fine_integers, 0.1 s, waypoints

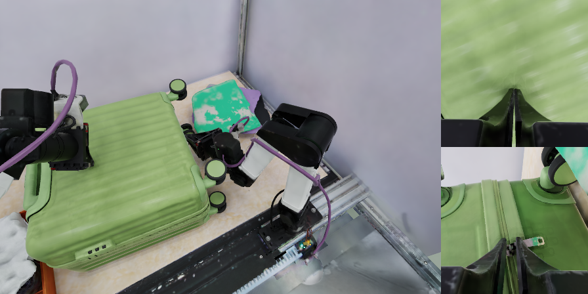R 383 -157 126, 98 9 -18, -18 -3 -98, 12. L 324 126 268, 54 -30 -79, -48 -88 0, 0. Camera -114 3 753, 52 -29 -80, -49 -87 0
38302,-15656,12565,-13970,12669,-10643,1236,32376,12619,26841,27380,-7063,9377,0

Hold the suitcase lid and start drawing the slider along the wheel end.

38365,-15617,12491,-13946,12691,-10586,2812,31981,12811,25276,27667,-7242,8755,0
